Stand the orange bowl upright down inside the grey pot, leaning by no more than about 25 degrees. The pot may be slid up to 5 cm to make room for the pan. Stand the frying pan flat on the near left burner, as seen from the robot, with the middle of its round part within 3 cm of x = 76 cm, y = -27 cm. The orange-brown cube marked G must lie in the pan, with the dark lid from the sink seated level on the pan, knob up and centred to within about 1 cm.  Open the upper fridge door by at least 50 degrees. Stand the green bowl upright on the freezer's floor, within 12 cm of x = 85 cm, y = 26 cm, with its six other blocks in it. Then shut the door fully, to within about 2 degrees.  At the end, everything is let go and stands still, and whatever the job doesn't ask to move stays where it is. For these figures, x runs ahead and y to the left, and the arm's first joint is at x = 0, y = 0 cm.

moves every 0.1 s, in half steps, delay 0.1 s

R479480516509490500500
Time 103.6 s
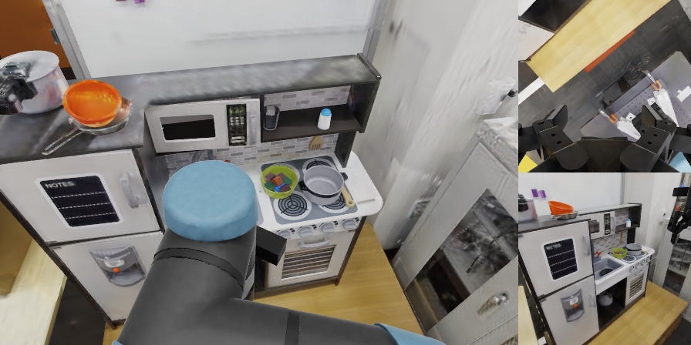C546 R491626291498600499588501453085

R458462532518480499500
R423432556533466498495
R407418567542458498495
R392406577548452496492
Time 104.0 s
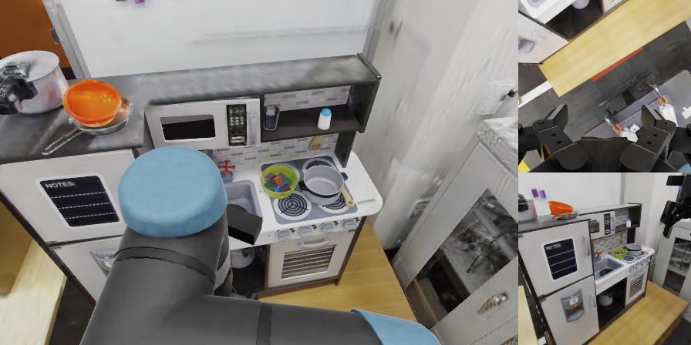C546 R480616299498599517595507470080

R393406579546450497500
R390410583546450497493
R392412586546450497500
R392424595546452497491
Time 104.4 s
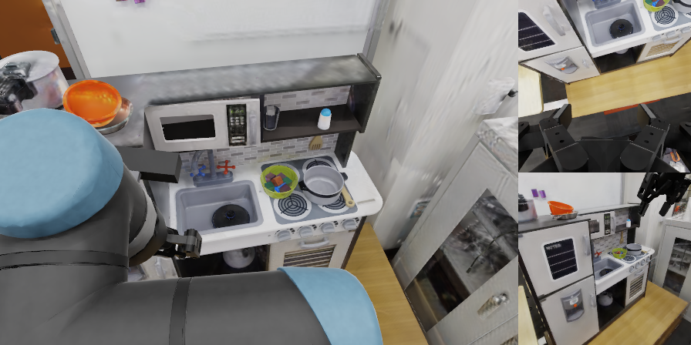C546 R460599314490589544600509503072

R395430603544454497494
R396446614542456498488
R397454620541456496493
R403470628539458497487
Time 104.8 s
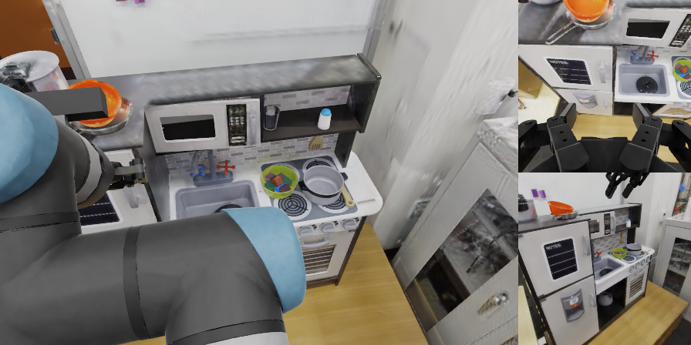C546 R442587334477575562595503532060

R406476633538460498492
R410486636536462499485
R410488636535462497492
R417498627530468497488
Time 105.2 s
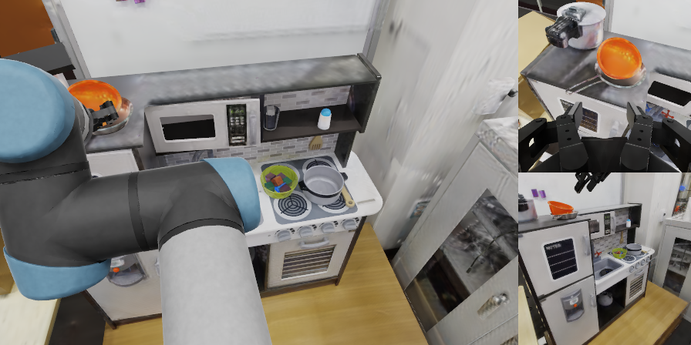C546 R425583358461559571584491554044

R421506623523476496500
R438518600511488499500
R453522580504494500500
R476518540
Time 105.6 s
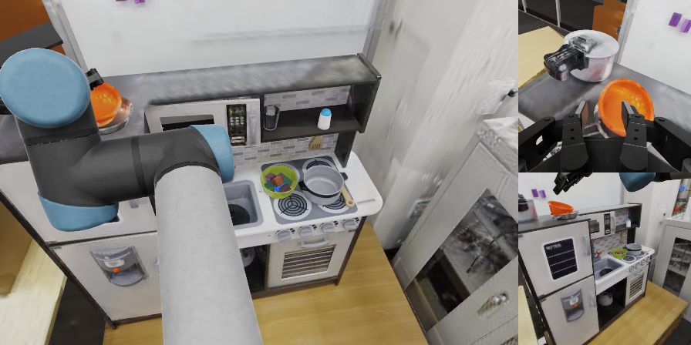C546 R414584377454552572578484561040

R487510518
R496506500
R497504499
R499506498
R500506500
R500504500
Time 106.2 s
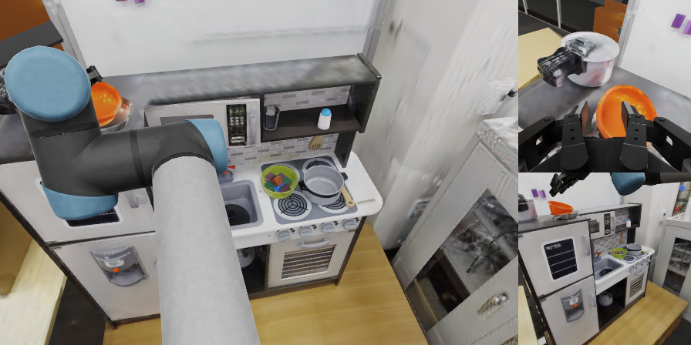C546 R412585379454552572577484561040

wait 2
R492526507498500501490
R484548513499500503490
R479558520499500503489
R480550522
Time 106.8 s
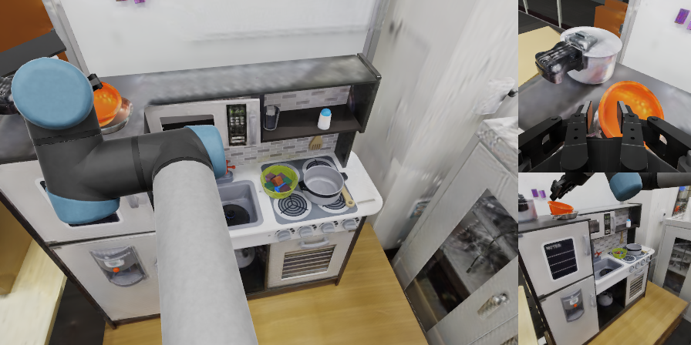C546 R410591381453551572578485561030

R481542524
R483536523
R490522515
R495508507
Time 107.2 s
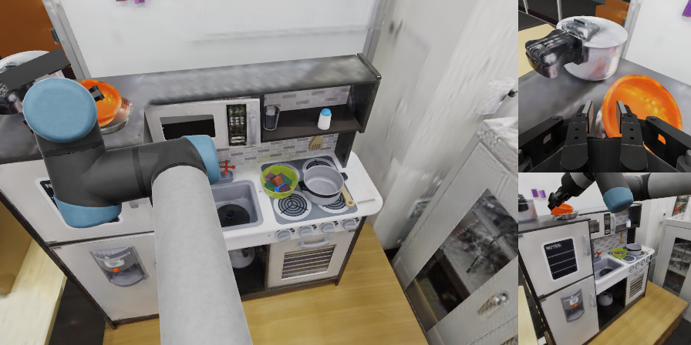C546 R407598385453552572578485561028

R498500501502500499493
R498500501500500500493
R500500500500500500473
R501500502500500500479
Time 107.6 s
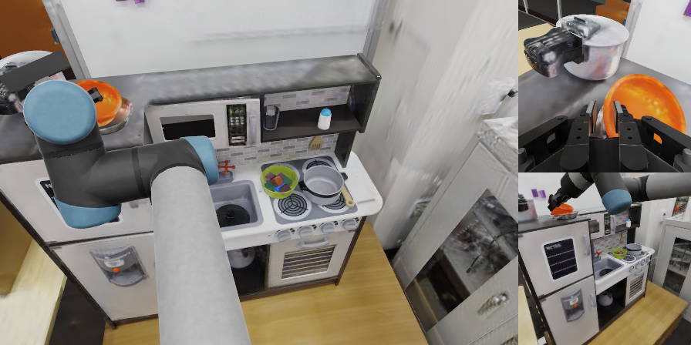C546 R407598385453552572577485561019

R501500502502500499481
R501500502500500500491
R501500502500500500491
R500500500500500500491
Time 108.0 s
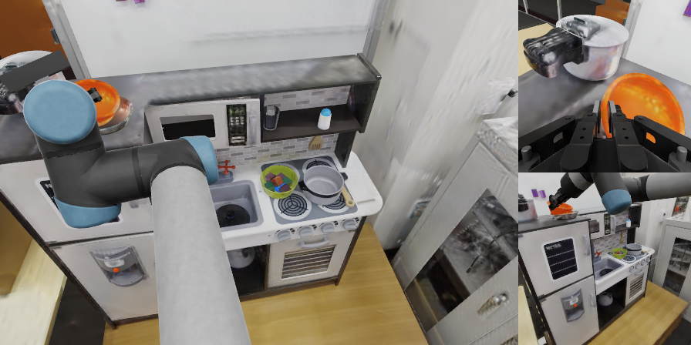C546 R407598385453551572577485561009

hold
hold
R501472497
R503444494
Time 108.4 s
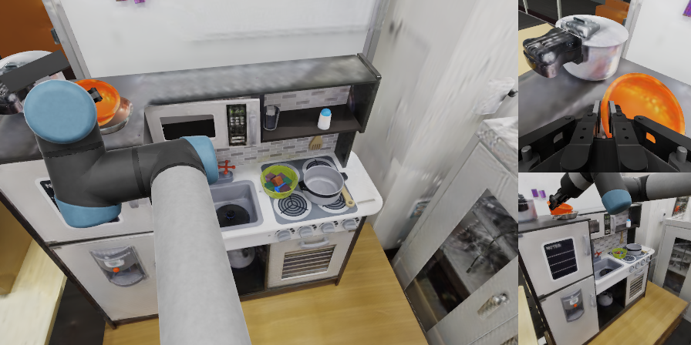C546 R407597385453551572577485561009

R543430490
R579434486
R627460486
R643480483
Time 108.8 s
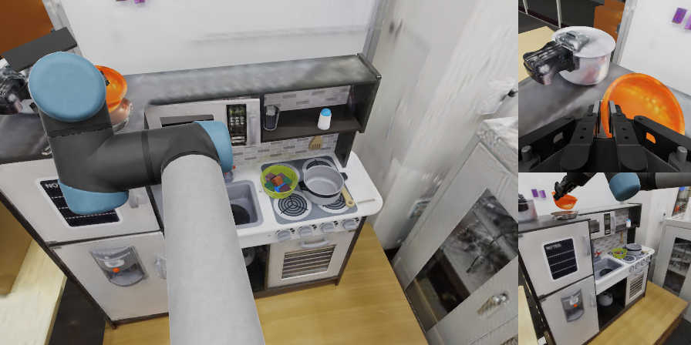C546 R419587383453552572577485561009

R660500484
R658500485
R659508486500502500491
R655516488497504499491
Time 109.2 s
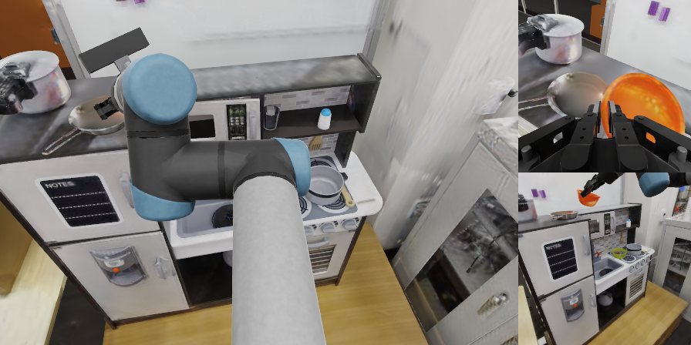C546 R447588381453552572578485561009

R655532491495506498491
R649540494495508498491
R647554497493510499491
R642562502490512499491
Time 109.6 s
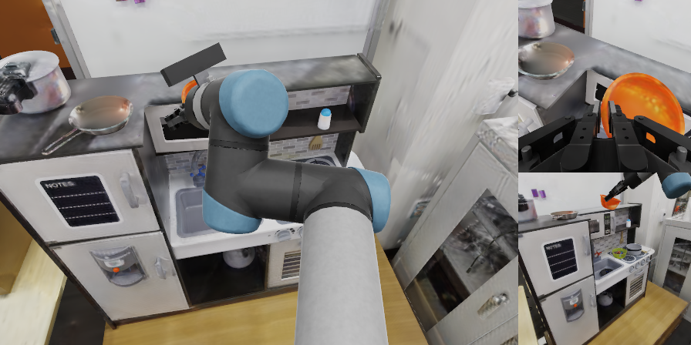C546 R474596381457555572580487558009

R637576505487514498491
R632582508487516498491
R628590510487518498491
R629594511485518497491
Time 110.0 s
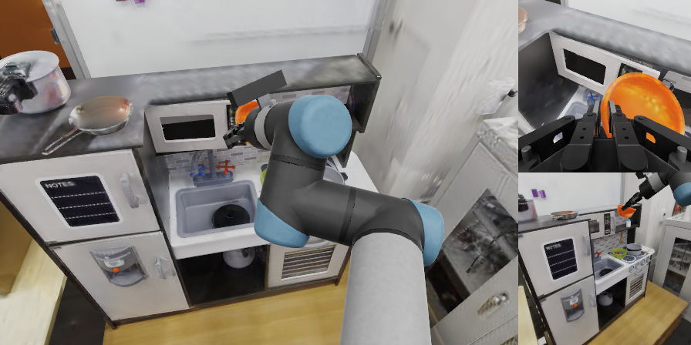C546 R499610382465561571586490551009

R628596512485518497491
R629596511485516497491
R628600512485516497491
R625602512485516497491
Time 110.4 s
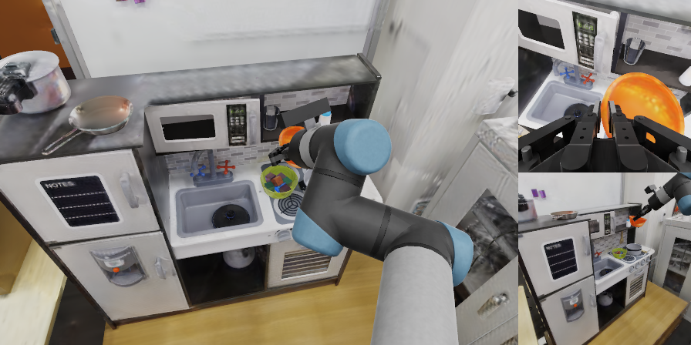C546 R522627385473568568590493543009

R613614511487516498491
R604622511490512499491
R583632510495508498491
R569636510496504500491
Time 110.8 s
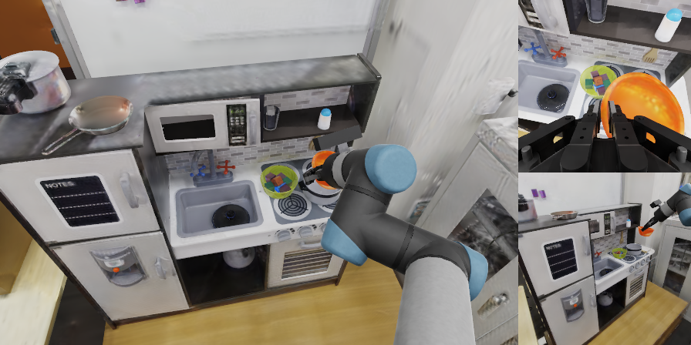C546 R541648387479573566593494536009

R545614507
R533592507
R514548501
R506522499
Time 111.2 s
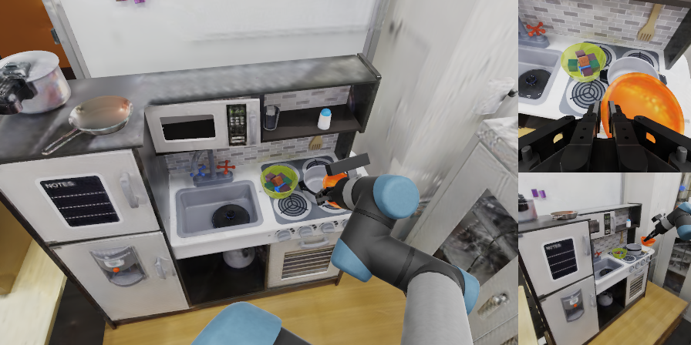C546 R547666388480573565594495535009

hold
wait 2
R496500530500502500491
R490502558
R482504605497506499491
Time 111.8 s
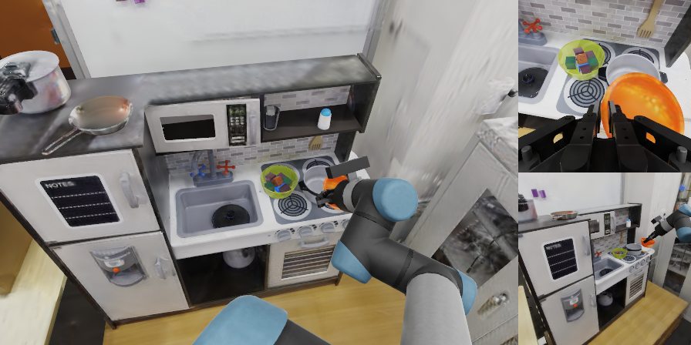C546 R546666392480573565594495534009

R479506628496506500491
R477522633496508500491
R479538616
R485558569
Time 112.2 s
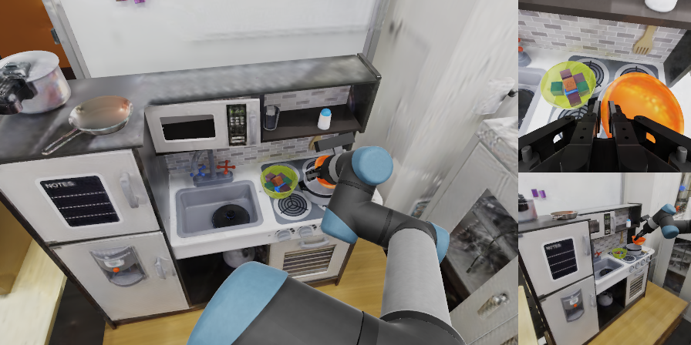C546 R543668412483574564595496531009

R492566536
R497572506
R497570504
R498550522
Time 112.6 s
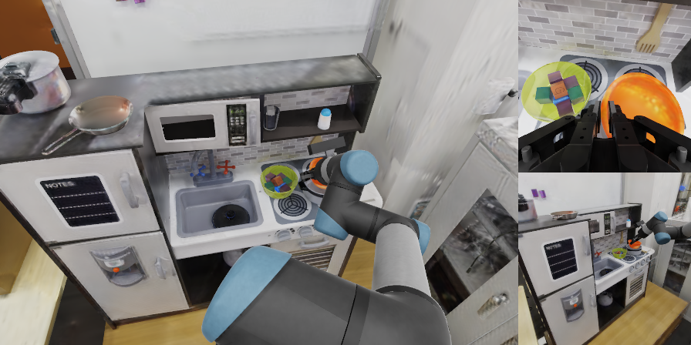C546 R542679418483574565595495530009

R498530542
R498510558
R496506559
R498504530
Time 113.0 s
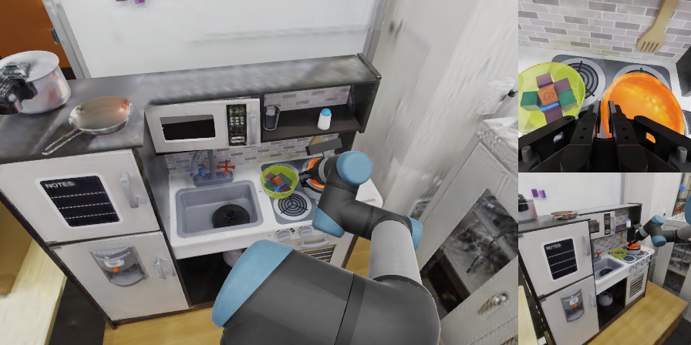C546 R542684427483575564595496530009

R501504502
R501504486
R502498495
R500496500500502500515
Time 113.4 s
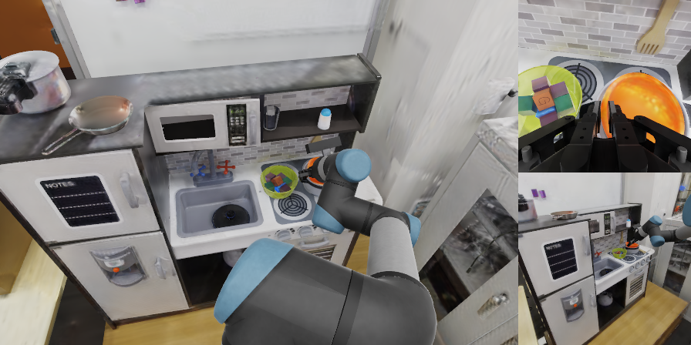C546 R543685427483575564595496530009

R500496500500502500515
R500496500500500500515
hold
hold
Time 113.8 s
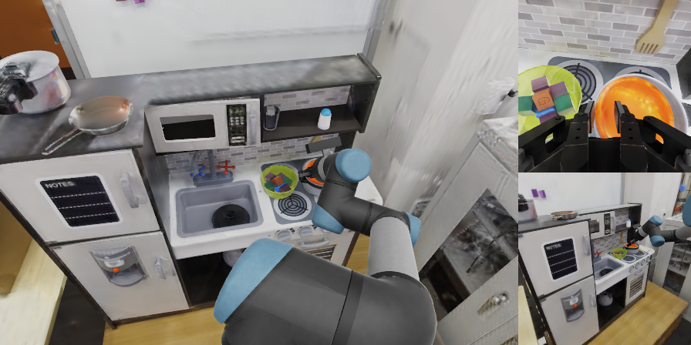C546 R543685427483575564595496530024

hold
hold
R502476492
R505454484
R483444473501484502509
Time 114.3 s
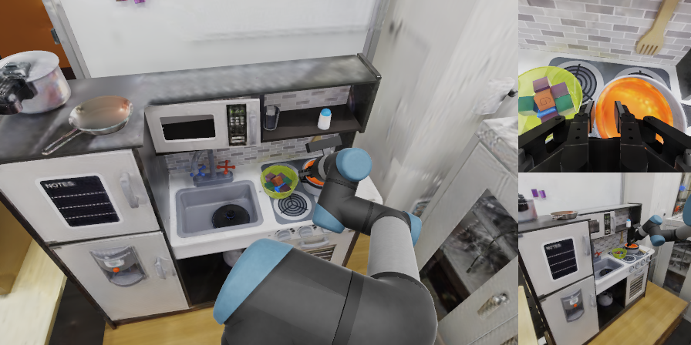C546 R543681426483575564595496530024

R459454470503468505509
R433482473505450509515
R424502478506446511507
R419528494505448509512
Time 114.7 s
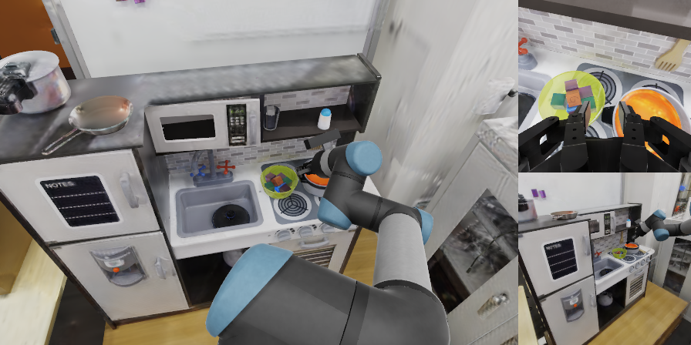C546 R533675421464572559585498553040

R419540506504452507505
R436548521502472504505
R455546527501486502500
R479534520
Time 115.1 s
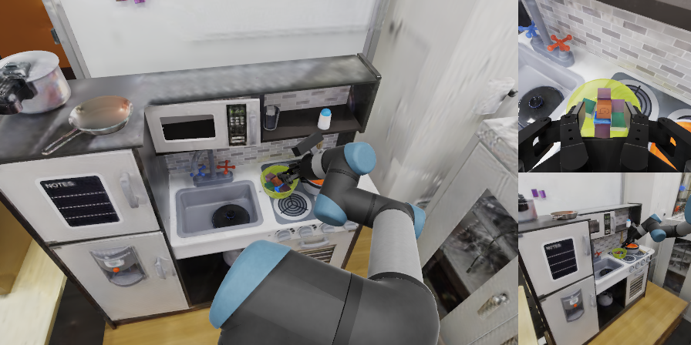C546 R522681423451570552572499569045

R491520509
R498510501
R498510501
R498510501
R497510499
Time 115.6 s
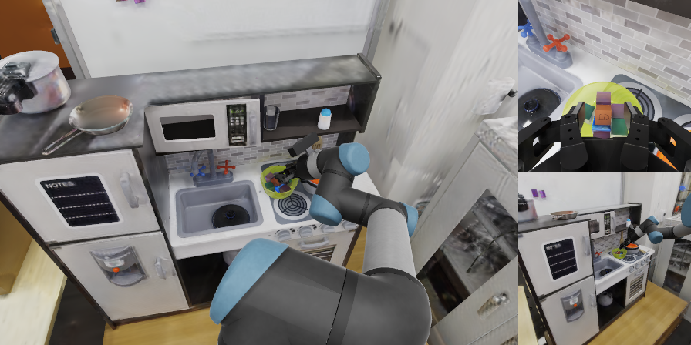C546 R521683425451570552572499570045

R497508499
R497504499
R498504501
hold
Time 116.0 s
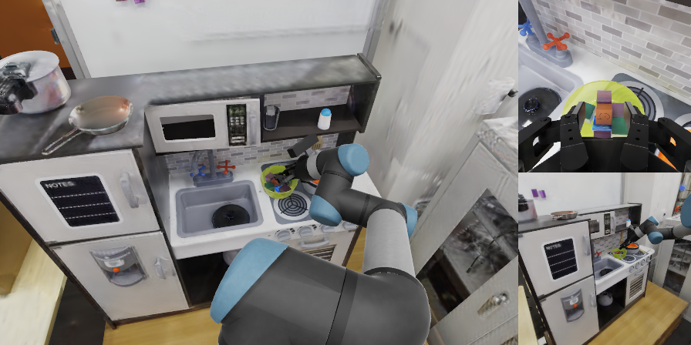C546 R520683425450570552572499570045

hold
hold
hold
R495514503500500500495
R490530508498502501495
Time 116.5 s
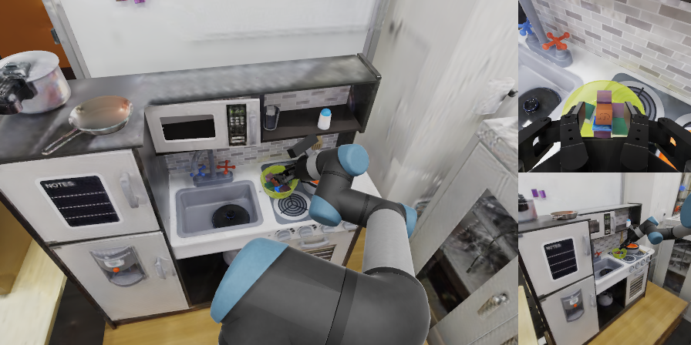C546 R520684425450570552572499570045

R490538510498502501495
R490534510
R491528509
R492526511
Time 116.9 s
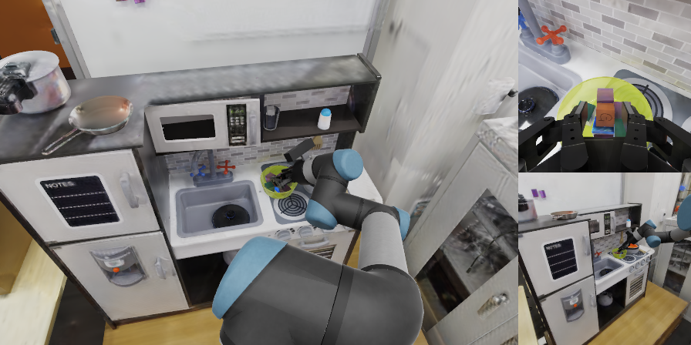C546 R518690426450570551572501569040

R498516508
R500506504
R503500501502500499493
R503500501502500499493
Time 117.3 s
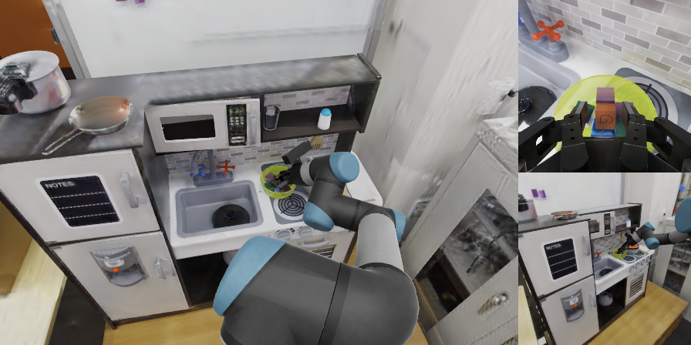C546 R517692427450570552572501569039

R503500501502500499460
R502500499500500500467
R502500499500500500469
R502500499500500500478
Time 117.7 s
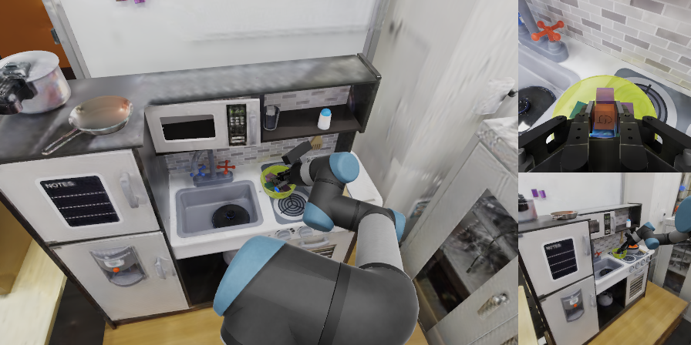C546 R517692427450570552572500569022

R502500499500500500478
R502500499500500500478
R505472493
R508446486
R510418447
R505410413
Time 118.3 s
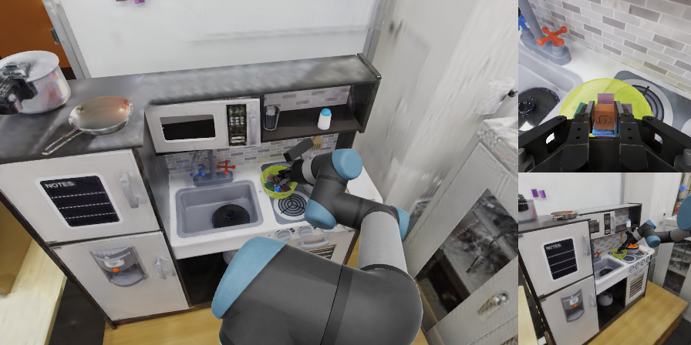C546 R518686424450570551572501569022

R497402381
R491396379
R474388389502506499490
R457380405502510499490
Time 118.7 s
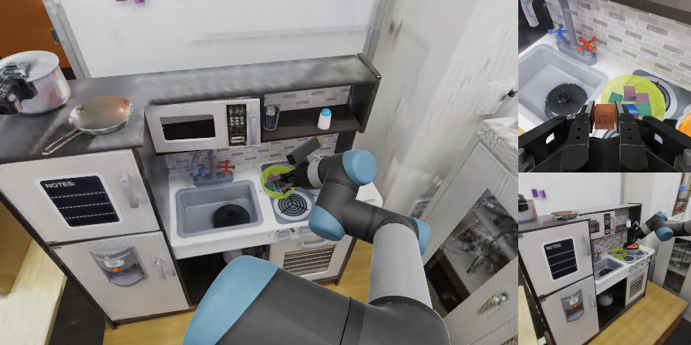C546 R518671406450570552572501569022

R431376428500516500490
R417372445499518498490
R406372460499520498490
R403374464501520497490
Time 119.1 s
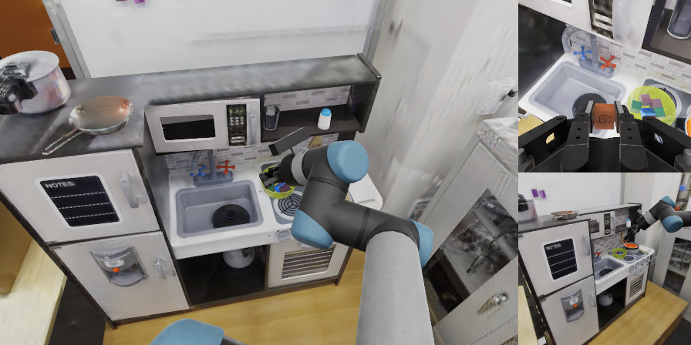C546 R504647392457571556580501560022

R401376465500520500490
R401374465500522500490
R401374465500522500490
R401372465501520497490
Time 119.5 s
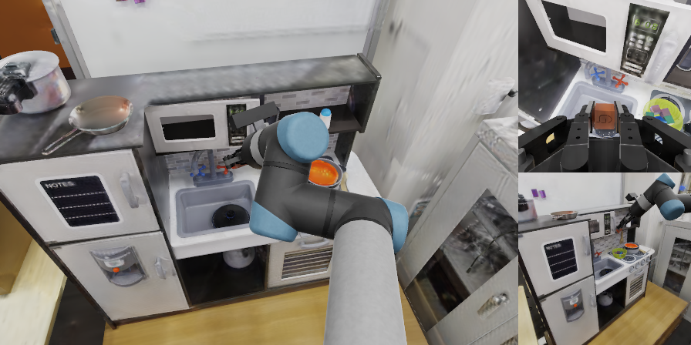C546 R489629387464571560586501551022

R400374463501520497490
R400374463500520500490
R391384464500518500490
R384390463500516500490
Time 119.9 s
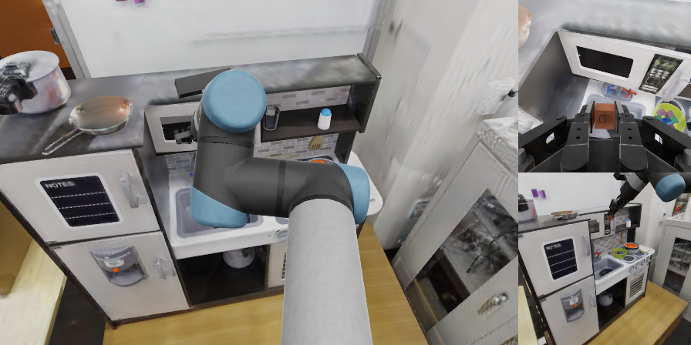C546 R469606380473572564593501538022

R372406461502512499490
R366414459502512499490
R360434460502506499490
R359448463500504500490
